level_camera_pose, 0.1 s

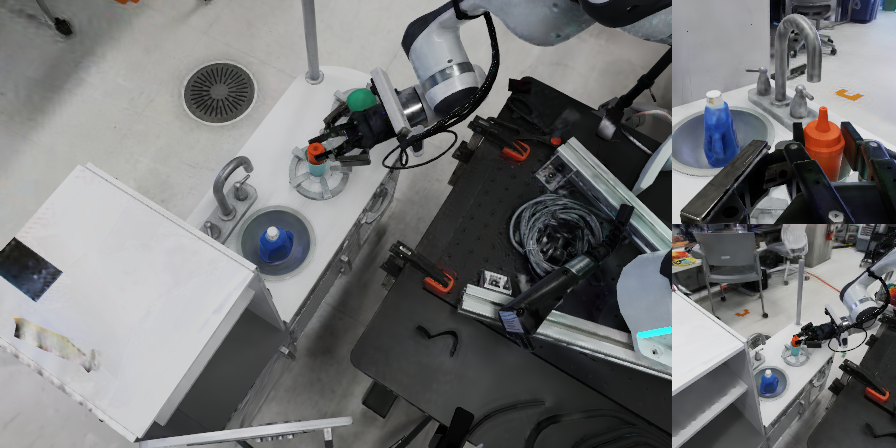R -36 977 521, -93 21 -31, -33 -3 94, 33. Camera 1081, 0 94 35, 100 0 0
R491744380407521469467497594033

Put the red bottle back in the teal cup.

R491745381407521469468498595057
